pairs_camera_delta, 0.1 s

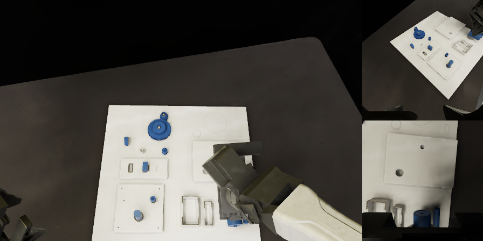R 116 200 675, -2 15 99, 100 -7 3, 29. L -279 177 548, 49 -14 86, 71 63 -31, 74. Camera 744, 3 -46 -89

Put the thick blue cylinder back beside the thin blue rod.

R: position x=-2 y=-2 z=+7 rotation rx=+1.2 ry=-1.3 rz=+0.8 grip=-29 | L: position x=+0 y=+0 z=+0 rotation rx=+0.1 ry=+0.0 rz=+0.0
